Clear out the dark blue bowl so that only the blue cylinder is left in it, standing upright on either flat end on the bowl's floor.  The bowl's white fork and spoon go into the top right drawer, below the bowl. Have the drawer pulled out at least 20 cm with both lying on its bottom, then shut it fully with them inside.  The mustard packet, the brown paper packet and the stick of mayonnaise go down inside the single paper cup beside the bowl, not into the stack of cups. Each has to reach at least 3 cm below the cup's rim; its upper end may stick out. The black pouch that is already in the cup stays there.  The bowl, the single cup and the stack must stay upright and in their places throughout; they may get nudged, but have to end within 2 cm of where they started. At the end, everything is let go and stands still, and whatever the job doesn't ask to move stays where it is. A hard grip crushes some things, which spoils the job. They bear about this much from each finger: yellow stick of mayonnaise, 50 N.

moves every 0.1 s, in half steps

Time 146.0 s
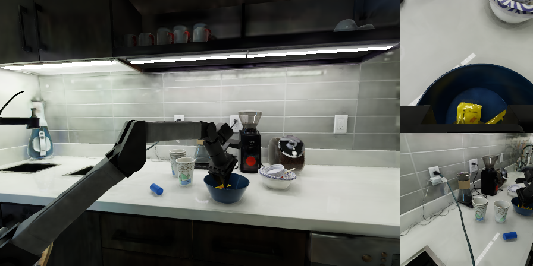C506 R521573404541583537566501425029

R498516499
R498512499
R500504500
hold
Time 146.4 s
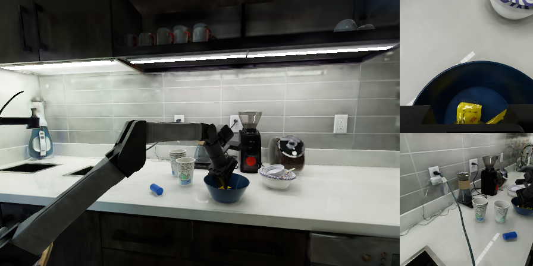C506 R521574403541584536566501425029

hold
R501478503504500498500
R501456503506500494500
R500418500510500488500
R497384498514498483500
R491346499521498475500
R484326499526498471500
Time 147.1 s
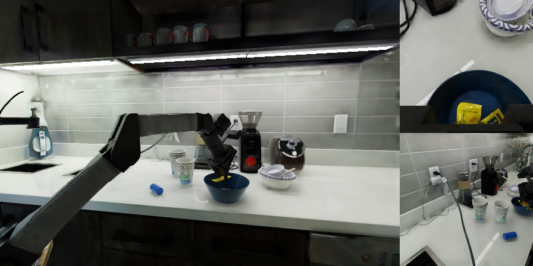C506 R521560403547578541566500425029

R477336506529494469500
R473354516532492468500
R468382527534488470500
R466394538537486469500
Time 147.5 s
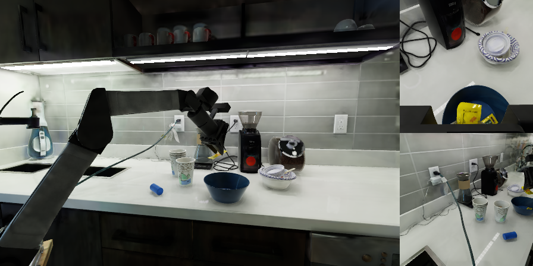C506 R516537404558562553567500426029

R461410546538484467500
R459414552542484465500
R453426555543484463500
R450434558543486463500
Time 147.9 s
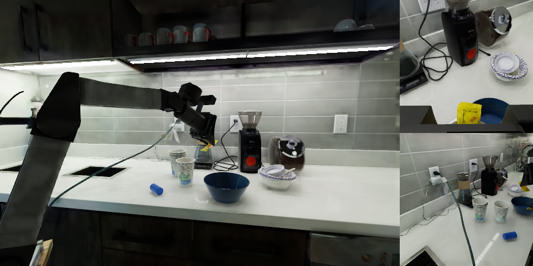C506 R508529409561545565572502431029

R450444558543486463500
R452450557542488465500
R457454548538492467500
R464456541534494470500
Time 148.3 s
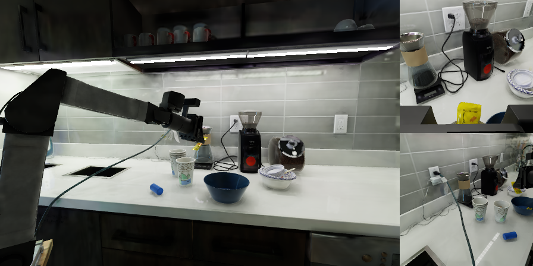C506 R498528418561526575577502437029

R467460536530496472500
R466468530528496475500
R462484530524498482500
R457498530520498484500
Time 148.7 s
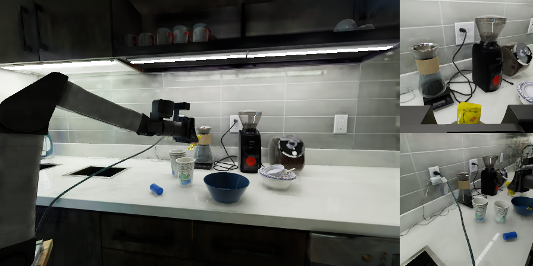C506 R492528423560512579579501439028

R470494521515500488500
R476498515511502490500
R482498510510502492500
R482508510509504494500
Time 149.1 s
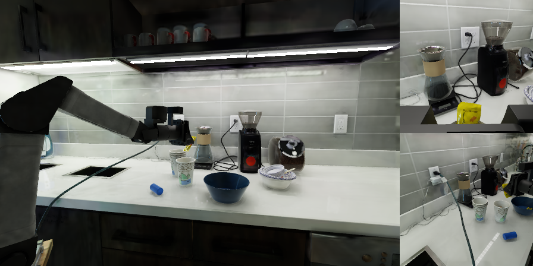C506 R487530426560506580580501440028

R480514509505502496500
R483512508
R488510507
R491514506
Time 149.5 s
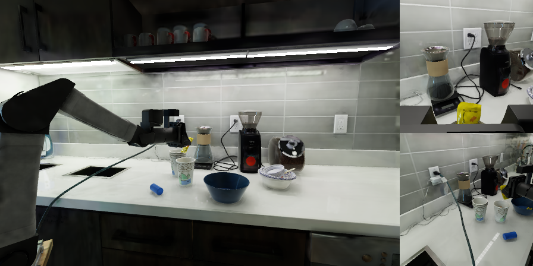C506 R485531428561504579580501439028

R488518507
R488524507
R488528507
R494526506
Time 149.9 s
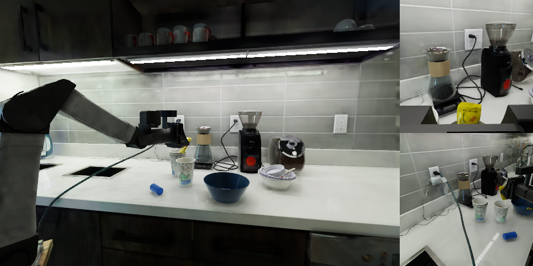C506 R483531429561503579579501439028

R498524503
R501522503
R501524503
R499526502
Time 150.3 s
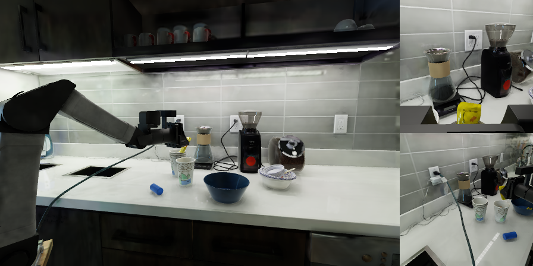C506 R483531429561502579579501439028

R499526502
R499526502
R501520503
R499512502
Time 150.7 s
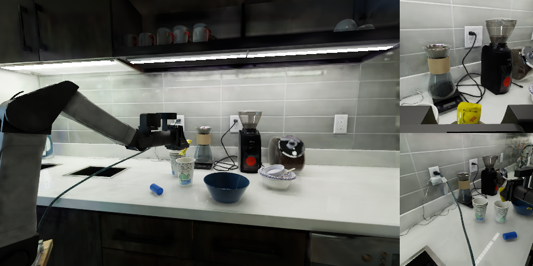C506 R483534429561504579579500439028

hold
hold
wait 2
R501516503497498501505
R502536504495498504500
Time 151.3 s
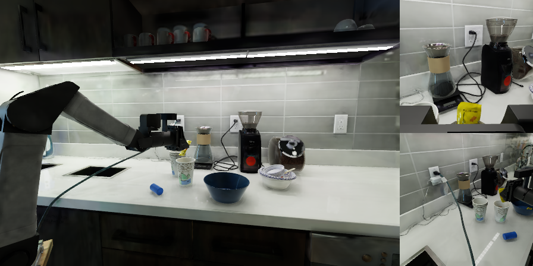C506 R483535429561504579579500439028

R503554507491500506500
R503568507487500509500
R504558505488500507500
R502542504492500505500
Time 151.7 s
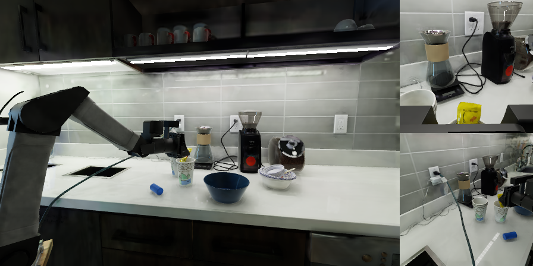C506 R483544430561511579579500439028

R501530503495500504500
R502526504495500504500
R501518503
R502512501
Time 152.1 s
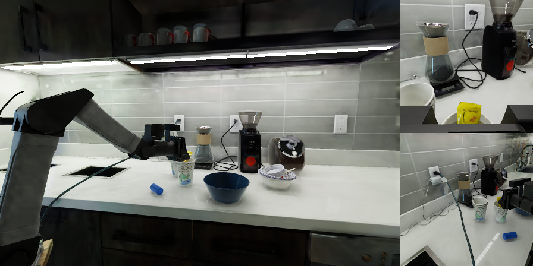C506 R483548430560513579579500439028

R502506501499500502516
R500502500499500502516
R500504500499500502511
hold
